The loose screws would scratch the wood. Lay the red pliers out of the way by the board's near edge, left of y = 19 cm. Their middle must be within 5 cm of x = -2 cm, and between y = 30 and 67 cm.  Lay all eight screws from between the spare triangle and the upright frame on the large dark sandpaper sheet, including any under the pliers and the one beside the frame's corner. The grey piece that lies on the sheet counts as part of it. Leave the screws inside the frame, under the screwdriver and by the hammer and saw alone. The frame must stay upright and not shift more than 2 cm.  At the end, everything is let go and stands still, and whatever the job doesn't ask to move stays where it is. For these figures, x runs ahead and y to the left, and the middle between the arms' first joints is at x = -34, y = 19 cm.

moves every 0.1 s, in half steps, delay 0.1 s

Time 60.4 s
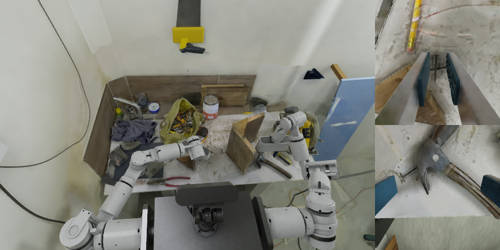C556 R612781384499600497600501505095e644740343 L513797391509598520591500459018e447705344

L500516500
L498510499
L500506500
L500506500
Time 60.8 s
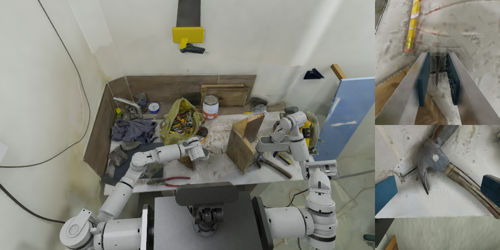C556 R612781384499600497600501505095e644740343 L513799391509598520591500459018e447707344

L500504500
L500502500500500500482
L501500498500500500482
L502500501500500500493
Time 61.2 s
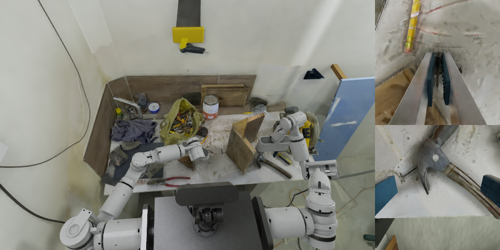C556 R612781384499600497600501505095e644740343 L513800392509598520591500459007e447708344

L502500501500500500495
L501500498500500500495
L500500500500500500495
L491474500
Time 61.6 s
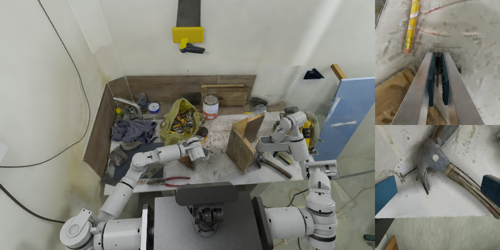C556 R612781384499600497600501505095e644740343 L513800392509598520591500459006e446707344

L484448496
L456440492501516503495
L430440487503532506495
L455466494503520504495
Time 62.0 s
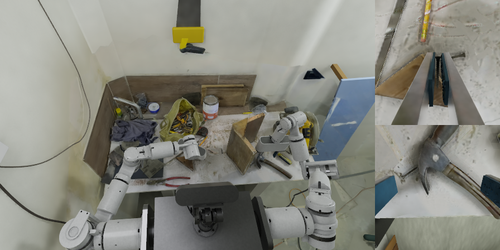C556 R612781384499600497600501505095e644740343 L506791389509598519587502451006e439702348

L490492501
hold
hold
L484502500499502502495e487500502
L443508501496508507495e459500508
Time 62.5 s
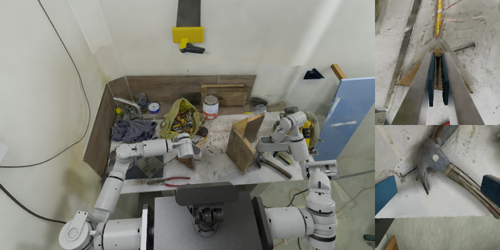C556 R612781384499600497600501505095e644740343 L502787389509598520584503446006e430699350

L394516499492516511495e424498511
L357520491486522513495e395498509
L336520479483522514495e381498501
L338516467483524511495e381496492
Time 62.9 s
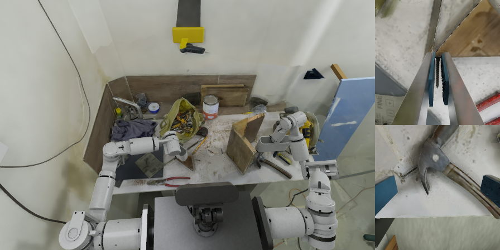C556 R612781384499600497600501505095e644740343 L478791387503599511575505434006e415699351

L356512458482522508495e391498486
L388508459485516506495e414498483
L432504474492510502495e448498487
L473500490e481500494
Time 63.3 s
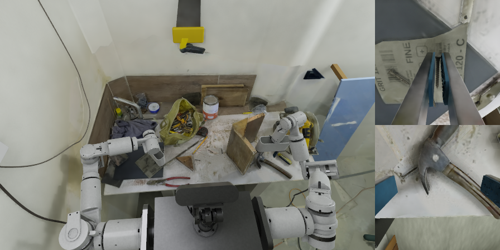C556 R612781384499600497600501505095e644740343 L451793380499600500565501424006e395698349

L496500498
hold
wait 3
L500512500
L500524500
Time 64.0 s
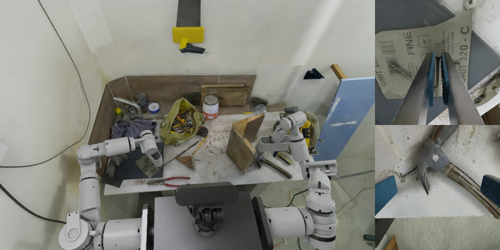C556 R612781384499600497600501505095e644740343 L448794378498600499563500422006e392698348

L500518500
L500510500
L500512500
L500508500500500500514
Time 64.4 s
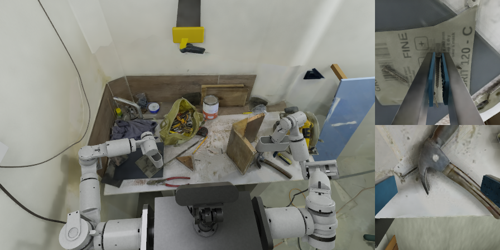C556 R612781384499600497600501505095e644740343 L448797378498600499563500423006e392700348

L500502500500500500509
hold
hold
hold
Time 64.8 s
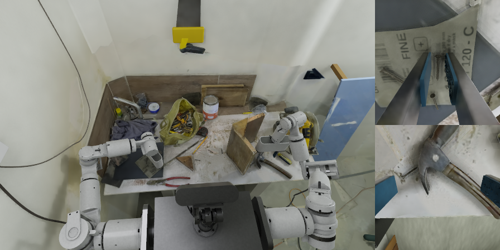C556 R612781384499600497600501505095e644740343 L448798378498600499563500423015e392701348

hold
hold
L509474500500500500507
L515448501500500500507
L544438508500516500507
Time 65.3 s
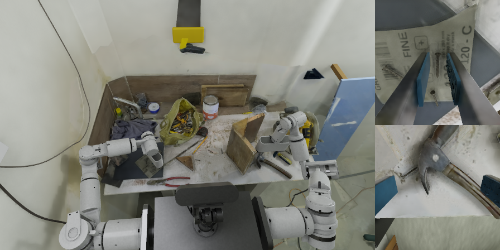C556 R612781384499600497600501505095e644740343 L449795378497600499563501422020e394699349

L569440510498532499500
L545466504498518499500
L512492500
hold
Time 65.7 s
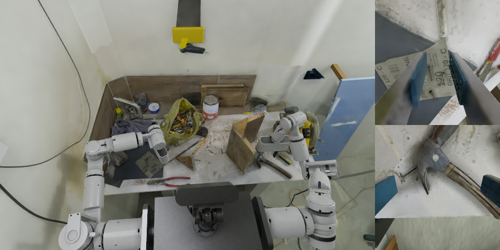C556 R612781384499600497600501505095e644740343 L459785380499600499551500414025e402693351

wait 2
L511502504500504500500e511502501
L547510514501512494500e534512505
L592518523502524488500e561524506
L624524527502532483500e588532502
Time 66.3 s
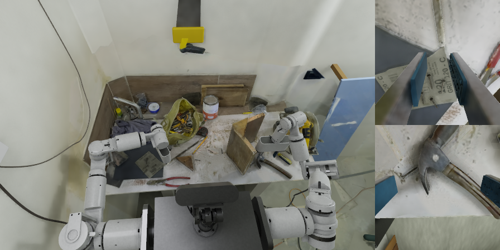C556 R612781384499600497600501505095e644740343 L465786382501600499546499411025e407695351

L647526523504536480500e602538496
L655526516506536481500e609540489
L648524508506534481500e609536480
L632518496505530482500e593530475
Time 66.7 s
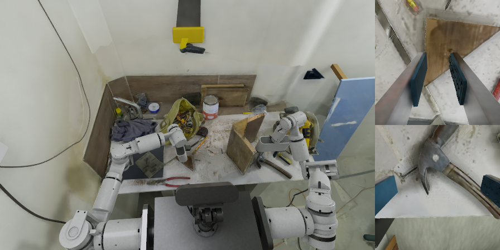C556 R612781384499600497600501505095e644740343 L496792387515599501519498402025e428703350

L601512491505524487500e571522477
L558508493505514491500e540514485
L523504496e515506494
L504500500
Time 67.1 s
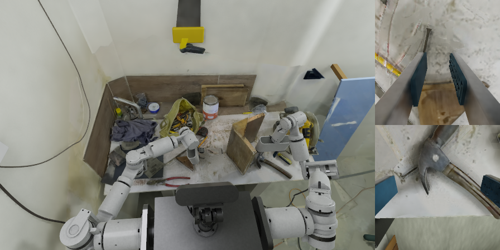C556 R612781384499600497600501505095e644740343 L514794386524597501504500400025e441707346

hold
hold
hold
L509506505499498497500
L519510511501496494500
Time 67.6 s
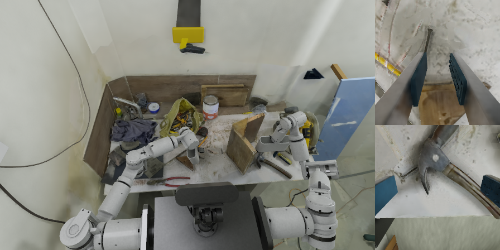C556 R612781384499600497600501505095e644740343 L515795387525597502505500400025e442707346

L521510511501496494500
L521510511501498494500
L521512511501496494500
L519510511501496494500
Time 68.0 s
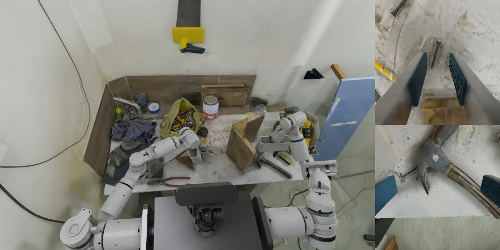C556 R612781384499600497600501505095e644740343 L519797390529596503507501400025e445709344

L511512506
L502516501
L501512498
L501508498e507488499
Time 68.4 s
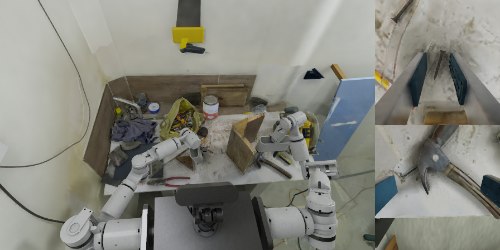C556 R612781384499600497600501505095e644740343 L521799391531595504509501400025e447711343

L500504500e506486501
L501502503
L502502501500500500474
L500500500500500500474
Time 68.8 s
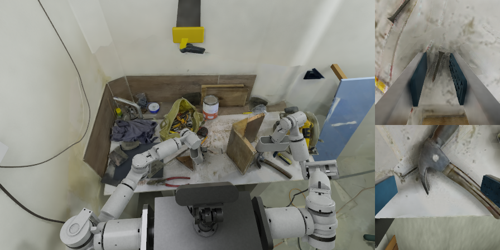C556 R612781384499600497600501505095e644740343 L521800391532595503509501400025e447710343

L500500500500500500485
L499500502500500500495
L500500500500500500495
L500500500500500500495
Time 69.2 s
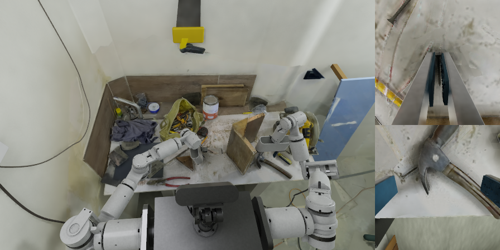C556 R612781384499600497600501505095e644740343 L522800391532595503509501400006e447710343

L491474500
L484448500
L452440504
L429440500
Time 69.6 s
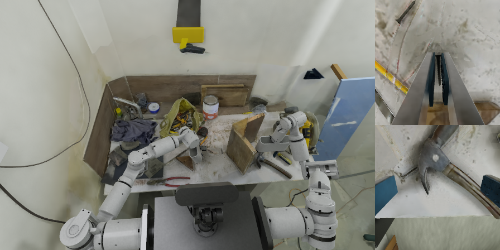C556 R612781384499600497600501505095e644740343 L518794390532595503508501400006e442706346

L451464507
L486490504
hold
hold
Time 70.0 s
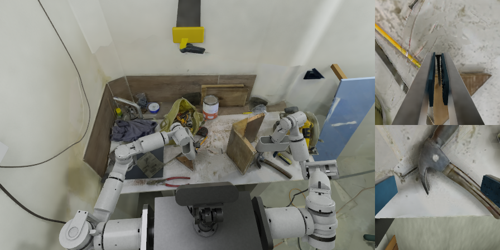C556 R612781384499600497600501505095e644740343 L511787391532595504508501400006e430701350

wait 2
L473506504498500504495e485500503
L399516509499498515495e441496509
L316524507497494526495e390492511
L267526497496490532495e357488504
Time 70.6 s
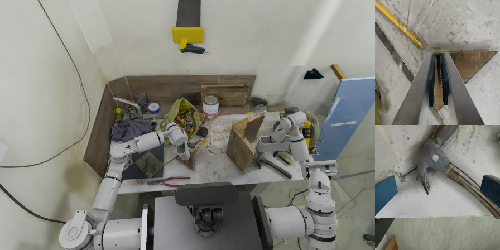C556 R612781384499600497600501505095e644740343 L496790391524597503509500400006e422701351

L262520482496490532495e354486491
L300512471496492525495e374488481
L372504476497494514495e420492484
L450500491499498506495e470496493
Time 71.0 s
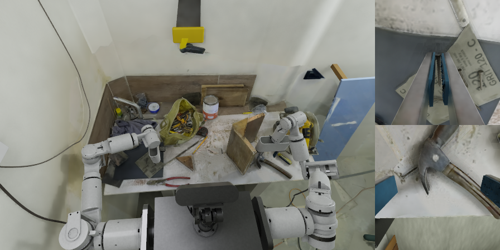C556 R612781384499600497600501505095e644740343 L453793387504600501515500401006e396699349

L491500500
hold
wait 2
L500510500
L500522500
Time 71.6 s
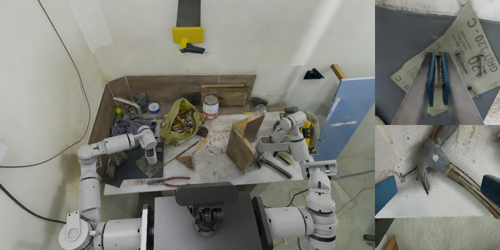C556 R612781384499600497600501505095e644740343 L447793386502600500516500401006e392698348

L500520500
L500512500
L500506500500500500514
L500502500500500500509
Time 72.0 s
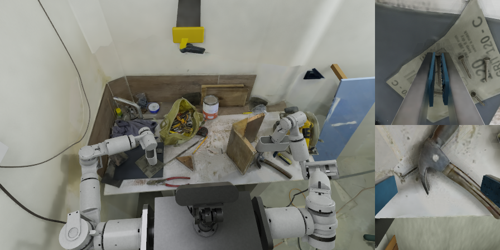C556 R612781384499600497600501505095e644740343 L447797386502600500516500401006e392700348

hold
hold
hold
hold
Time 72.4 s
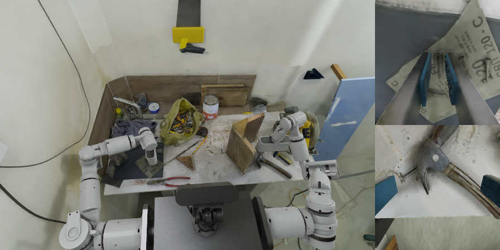C556 R612781384499600497600501505095e644740343 L447797386502600500516500401015e393700348

hold
L508474498500500500507
L516448495500500500507
L543440487500500500537
L568440480500500500534
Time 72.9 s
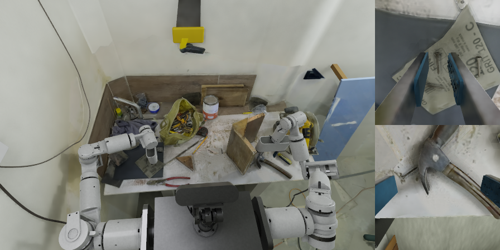C556 R612781384499600497600501505095e644740343 L450791385501600500516500401027e395696349

L581438476500502500523
L586438476500502500510
L551466487
L511492497
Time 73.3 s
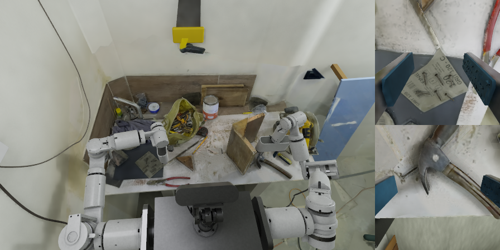C556 R612781384499600497600501505095e644740343 L465779381501600500516500401056e405689351

hold
hold
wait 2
L519506506503498495500e504508500
L569524524505496482500e521530503
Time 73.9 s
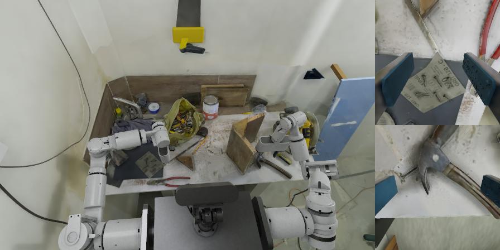C556 R612781384499600497600501505095e644740343 L468777380503600501516500401056e407690351

L626542544508494468500e542558502
L671550554512492457500e558580498
L691550554513488450500e568592489
L692544550512486449500e572596480
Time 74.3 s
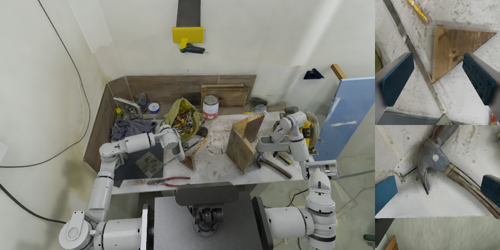C556 R612781384499600497600501505095e644740343 L497786391528595509522503403056e416702351

L673536542512486452500e573590471
L643526530511488458500e563578468
L604518518507490470500e550560470
L560510507503494481500e532534479
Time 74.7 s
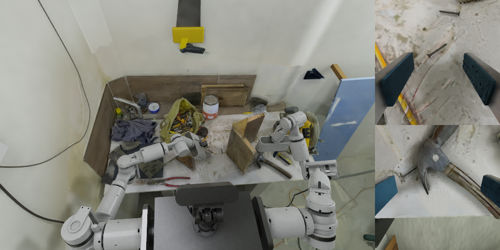C556 R612781384499600497600501505095e644740343 L532793400556580522533502406056e429719346

L522504501501498494500e511512492
hold
hold
hold
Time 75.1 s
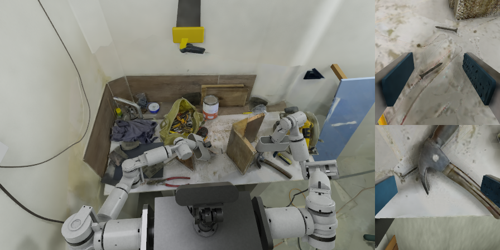C556 R612781384499600497600501505095e644740343 L537794400560576524535501406056e433724343

hold
L501512503498498499500
L500524504
L501522503499498497500
L502514501
L500514500
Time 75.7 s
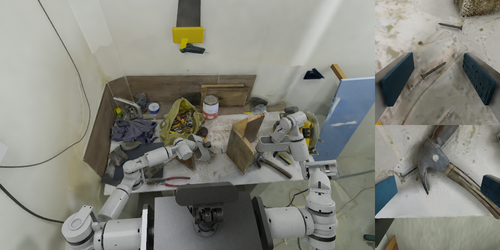C556 R612781384499600497600501505095e644740343 L537797402561575524537500407056e434725342

L500510500
L501508498e503492504
L500506500e502488505
hold
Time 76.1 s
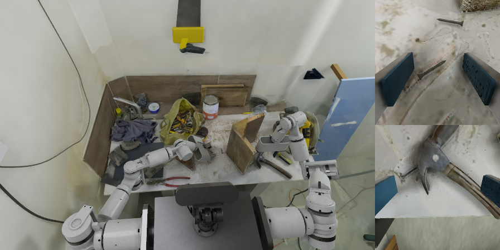C556 R612781384499600497600501505095e644740343 L538799401561575524537500407056e435725342

L500502500500500500460
L500500500500500500460
L500500500500500500460
L500500500500500500468
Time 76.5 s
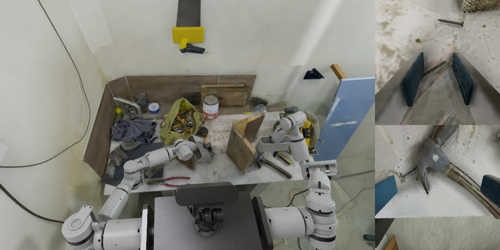C556 R612781384499600497600501505095e644740343 L538799402561575524537500407026e435725342

L500500500500500500482
L500500500500500500495
hold
hold
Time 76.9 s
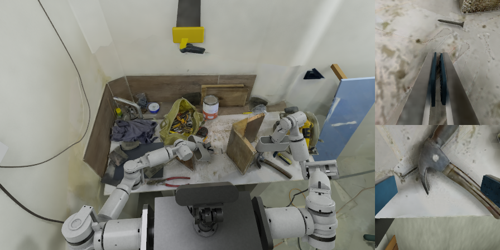C556 R612781384499600497600501505095e644740343 L538799402561575524537500407004e435725342

hold
L492474498
L484448496
L456440490493494512498
L430442482486486526498
L456466492493492517498
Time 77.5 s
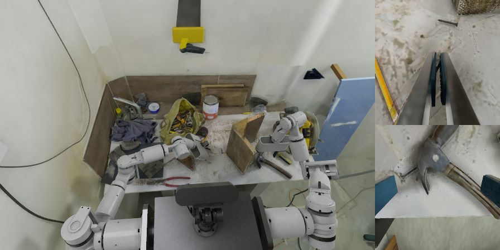C556 R612781384499600497600501505095e644740343 L530790399555581523541498409003e428718346

L490490501
hold
hold
hold
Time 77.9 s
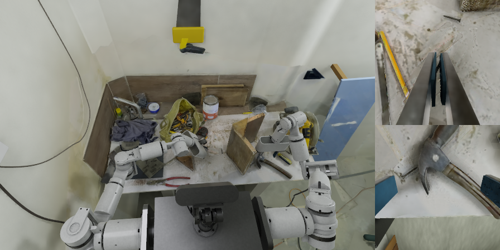C556 R612781384499600497600501505095e644740343 L527787399551583523543498410003e427714348

L465508506496498507498e485494503
L373524515490490522498e444480511
L270532516482480538498e397464514
L208522501476474548498e371452507
L200502478474472547498e369448495
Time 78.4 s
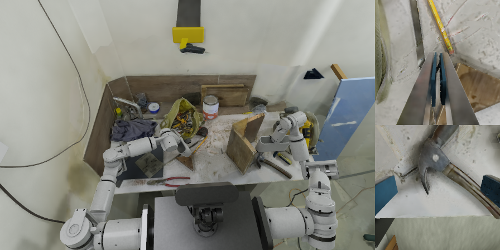C556 R612781384499600497600501505095e644740343 L492792400530594517552499414003e412709350

L248490461475474537498e387456486
L344486468483482523498e430472487
L441492486493494508498e475488496
L490498497
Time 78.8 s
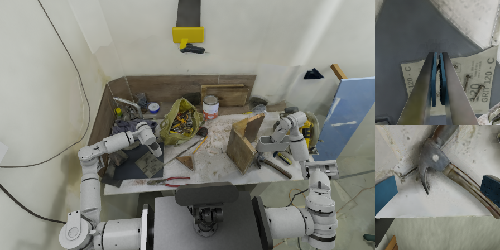C556 R612781384499600497600501505095e644740343 L448791394505600505564501424003e392701348

hold
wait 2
L500508500
L500516500
L500514500
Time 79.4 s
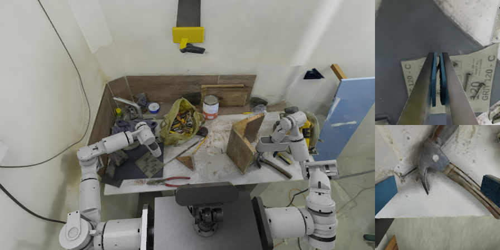C556 R612781384499600497600501505095e644740343 L447791393506600505564500424003e391701348

L500512500
L500506500500500500514
L500502500500500500512
L500500500500500500506
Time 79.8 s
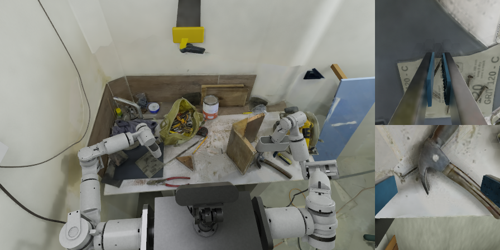C556 R612781384499600497600501505095e644740343 L447793393506600505565500424011e391702348

hold
hold
hold
L506474497500500500508
L514448492500500500508
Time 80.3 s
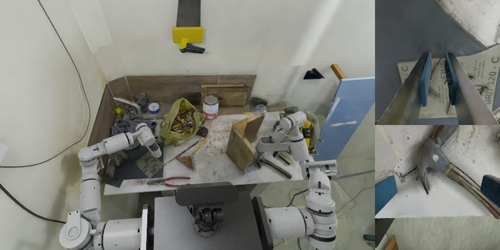C556 R612781384499600497600501505095e644740343 L447793393505600505565500424017e392701348

L537440477500500500537
L559440464500500500534
L571438457502502501522
L575438454502502501509
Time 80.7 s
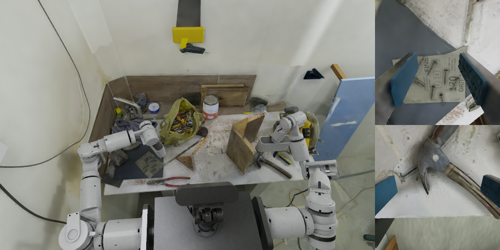C556 R612781384499600497600501505095e644740343 L457781387505600505565501424051e395694349

L578438453
L577438451
L573436453
L571432457
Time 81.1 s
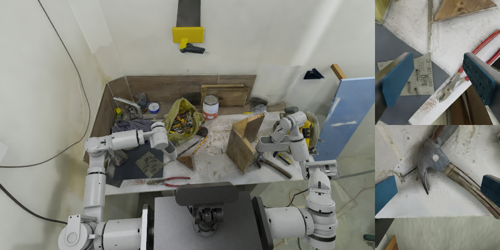C556 R612781384499600497600501505095e644740343 L473767377505600505564501424056e405686351

L540460476
L507492495
hold
hold
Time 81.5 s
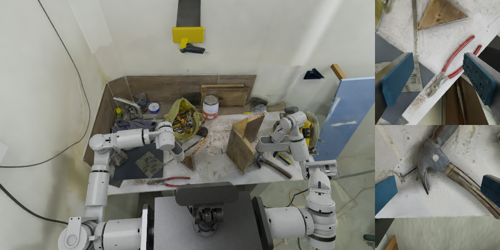C556 R612781384499600497600501505095e644740343 L481759372506600505564500423056e412681351

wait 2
L506504506500498500500e504502500
L519516524505492496500e512510502
L536532547511486492500e517524502
L552544567516482488500e528534504
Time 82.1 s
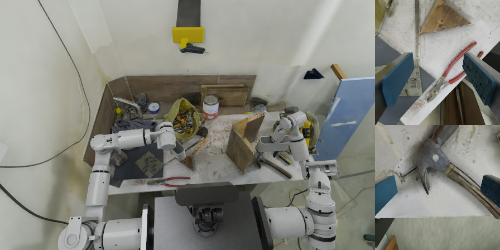C556 R612781384499600497600501505095e644740343 L484762376507599508567501426056e414683351

L563554580522482485500e533542502
L571560591526482482500e538550500
L581562594527484480500e545556497
L588558589529488480500e551560494
